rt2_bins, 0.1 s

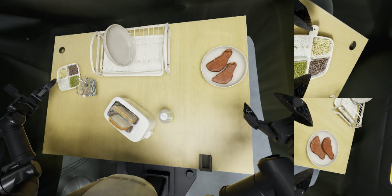R 378 -448 242, 77 29 -57, 36 -93 1, 92. L 502 582 80, 80 -15 -58, 14 -89 44, 92. Camera 300 -199 852, 12 24 -97, 3 -97 -23

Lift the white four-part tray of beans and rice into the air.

0 128 128 128 128 128 128 0 127 135 125 126 130 134 0
